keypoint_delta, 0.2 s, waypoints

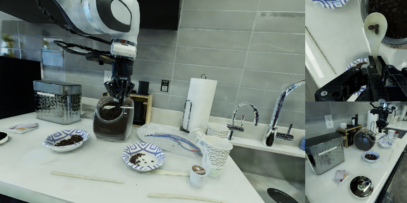R -114 111 448, -3 100 1, 51 0 86, 10. Camera 301, 2 18 98, 99 -11 0

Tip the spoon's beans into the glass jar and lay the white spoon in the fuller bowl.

R503508511508500506499500487
